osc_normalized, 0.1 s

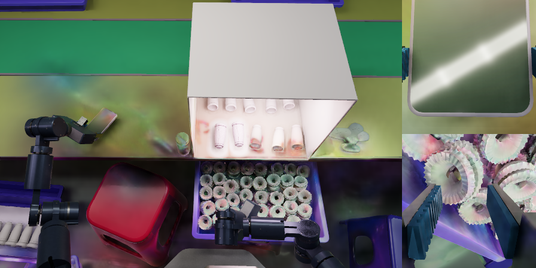R 316 -163 -141, 8 -47 -88, 80 -50 34, 32. L 654 535 57, 43 -25 -87, -50 -87 0, 80. Camera 74 48 1158, 46 2 -89, 2 -100 -1

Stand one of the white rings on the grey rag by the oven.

[0.002, 0.004, 0.001, -0.004, 0.005, -0.004, 0.32, 0.000, -0.001, 0.002, 0.000, 0.000, 0.000, 0.15]
